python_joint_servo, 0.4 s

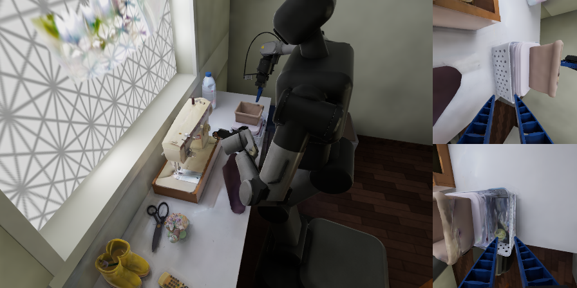R joints -16 -80 26 -59 63 -76 55, 275 -474 126, 5 46 -89, 8 -89 -46, 27. L joints -14 21 -49 -109 -138 -46 -142, 241 -132 106, 18 -78 -60, 1 -60 80, 31. Camera -15 796 901, 30 -69 -66, -92 -40 0
right.servo_j([-0.279, -1.393, 0.453, -1.031, 1.102, -1.329, 0.959])
right.gripper.move(0.027)
left.servo_j([-0.238, 0.374, -0.851, -1.909, -2.402, -0.808, -2.473])
left.gripper.move(0.031)

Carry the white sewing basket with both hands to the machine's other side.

right.gripper.move(0.026)
left.servo_j([-0.259, 0.293, -0.879, -1.857, -2.429, -0.799, -2.536])
